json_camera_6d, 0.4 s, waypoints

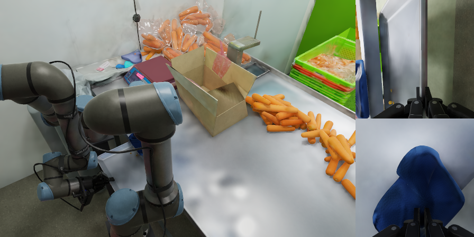R -176 89 1262, 0 73 68, -23 67 -71, 9. L -329 306 1211, 71 4 71, -42 83 37, 7. Camera 991, 0 -73 -69
{"right": {"position": [-0.176, 0.089, 1.262], "rotation": [0.974, 0.153, -0.168, -0.227, 0.667, -0.710], "gripper": 0.009}, "left": {"position": [-0.329, 0.306, 1.211], "rotation": [0.569, 0.560, -0.603, -0.422, 0.827, 0.371], "gripper": 0.007}}

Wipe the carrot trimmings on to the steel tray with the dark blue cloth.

{"right": {"position": [-0.062, 0.078, 1.287], "rotation": [0.974, 0.154, -0.169, -0.228, 0.666, -0.710], "gripper": 0.000}, "left": {"position": [-0.329, 0.306, 1.211], "rotation": [0.569, 0.559, -0.603, -0.422, 0.828, 0.370], "gripper": 0.000}}
